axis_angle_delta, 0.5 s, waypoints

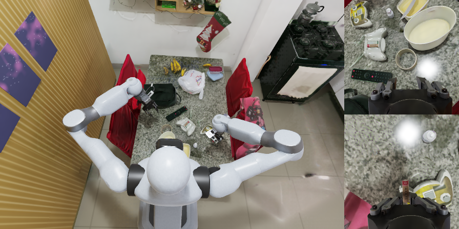R 356 -324 95, 9 -12 -99, 81 59 0, 14. L 483 106 210, -8 -36 -93, -68 70 -21, 44. Camera -154 -4 1306, 50 -1 -86, 2 -100 2

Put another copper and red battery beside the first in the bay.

right position: 12.4 16.2 0.1; rotation: -0.66 -0.56 0.50 11.4; gripper: 1.0
left position: 0.0 0.0 0.0; rotation: 0.86 -0.14 0.49 0.1; gripper: 4.5
